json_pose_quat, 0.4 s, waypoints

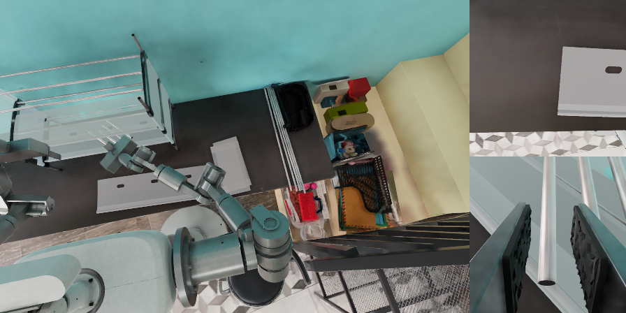R 553 225 168, 61 60 -53, 70 -71 0, 21. L 483 418 310, 3 -3 -100, 0 -100 3, 94. Camera 70 -319 1260, 27 -5 -96, -20 -98 0
{"right": {"position": [0.553, 0.225, 0.168], "rotation": [0.184, -0.809, -0.331, -0.451], "gripper": 0.021}, "left": {"position": [0.483, 0.418, 0.310], "rotation": [0.015, 1.000, 0.000, 0.016], "gripper": 0.094}}

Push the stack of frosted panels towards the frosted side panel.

{"right": {"position": [0.546, 0.218, 0.176], "rotation": [0.185, -0.812, -0.327, -0.448], "gripper": 0.028}, "left": {"position": [0.482, 0.418, 0.310], "rotation": [0.015, 1.000, 0.000, 0.015]}}
